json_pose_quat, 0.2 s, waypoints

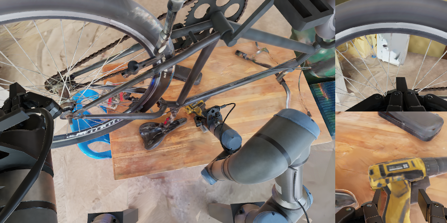R 536 -161 78, 68 26 -69, 36 -93 0, 52. L 315 276 844, 88 35 -31, 40 -91 8, 0. Camera 143 40 1168, 35 -2 -94, -6 -100 0
{"right": {"position": [0.536, -0.161, 0.078], "rotation": [0.070, -0.903, -0.168, -0.389], "gripper": 0.052}, "left": {"position": [0.315, 0.276, 0.844], "rotation": [0.086, -0.787, -0.188, -0.581], "gripper": 0.000}}

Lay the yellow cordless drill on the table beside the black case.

{"right": {"position": [0.514, -0.171, 0.078], "rotation": [0.060, -0.927, -0.176, -0.325], "gripper": 0.080}}
